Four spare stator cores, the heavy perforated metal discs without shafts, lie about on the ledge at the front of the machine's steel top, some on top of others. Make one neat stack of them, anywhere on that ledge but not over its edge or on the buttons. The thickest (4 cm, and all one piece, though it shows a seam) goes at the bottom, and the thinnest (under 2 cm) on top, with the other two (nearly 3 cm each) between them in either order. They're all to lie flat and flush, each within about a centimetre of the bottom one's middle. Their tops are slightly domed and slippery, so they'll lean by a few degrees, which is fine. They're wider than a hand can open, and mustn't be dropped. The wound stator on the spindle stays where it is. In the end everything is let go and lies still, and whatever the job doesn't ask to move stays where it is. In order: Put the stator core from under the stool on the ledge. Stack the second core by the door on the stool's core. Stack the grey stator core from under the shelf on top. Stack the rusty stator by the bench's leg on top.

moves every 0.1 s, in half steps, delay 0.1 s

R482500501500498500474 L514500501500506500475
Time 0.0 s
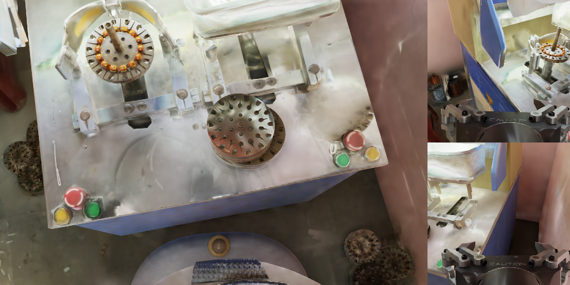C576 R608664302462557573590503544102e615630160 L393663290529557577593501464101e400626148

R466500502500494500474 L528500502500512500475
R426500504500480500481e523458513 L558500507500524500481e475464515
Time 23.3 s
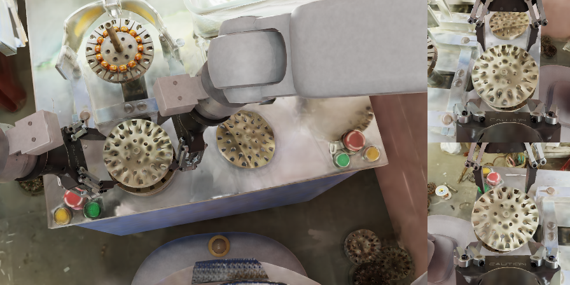C576 R478687294458590487473501596080e583568292 L458687288542589515530501405079e376574218

R479484485498496506500 L522488499502504492500
R479484487500496506500 L520488499502502494500
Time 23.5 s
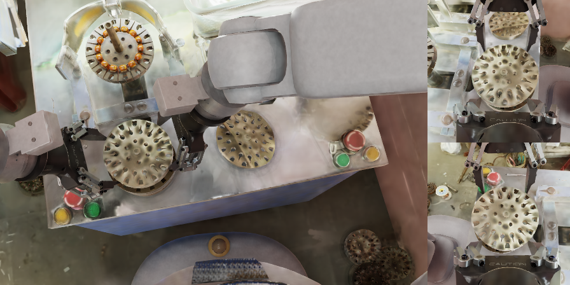C576 R478687294458590487473501596080e583568292 L458687288543589514530501405079e376574218

R479484487500496506500 L520488499502502494500
R479486485498496506500 L522490499500502494500
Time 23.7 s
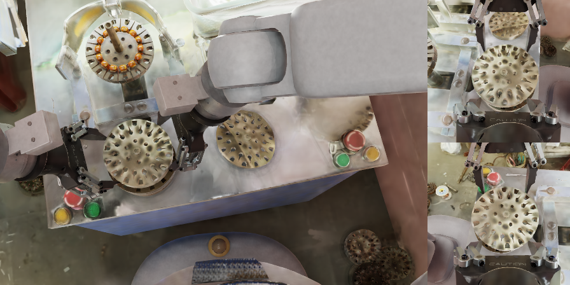C576 R478687294458590487473501596080e583568292 L458687288543589515530502405079e376574218

R479486485498496506500 L522490499500502492500
R479486487500496508500 L520488499502502492500
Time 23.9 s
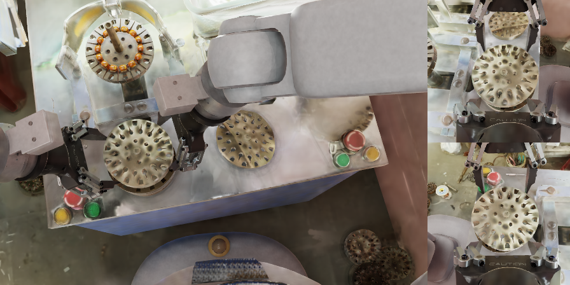C576 R478687294458590487473501596080e583568292 L458687288543589514530501404079e376574218

R479484487500496508500 L520488499502502494500
R479486487498496506500 L522490499502502494500
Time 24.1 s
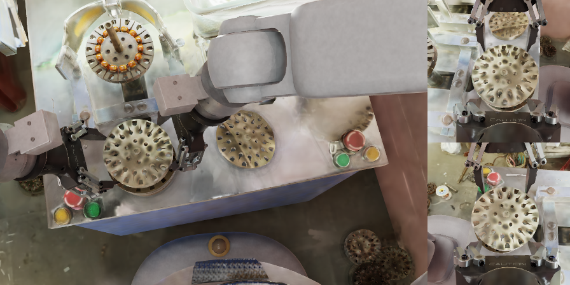C576 R478687294457590487473501596080e583568292 L458687288543589515530501405079e376574218

R479486485498496506500 L522490497502502494500
R479486485498496506500 L522490497502502492507
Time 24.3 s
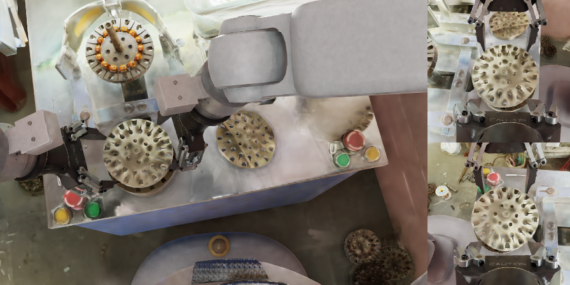C576 R478687294458590487473501596080e583568292 L458687288542589515530502405079e376574218

R479486485500496506500 L522488497500502492500
R479486485500498506500 L522488499500502494500
